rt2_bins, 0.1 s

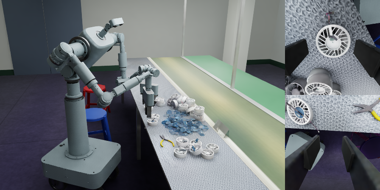R 481 -139 135, 0 0 -100, 52 -85 0, 43. L 360 235 54, 0 0 -100, -99 17 0, 88. Camera 999 -1675 866, -32 88 -34, 94 34 0

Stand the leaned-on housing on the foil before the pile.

0 128 128 128 128 128 128 130 127 128 127 128 128 128 0
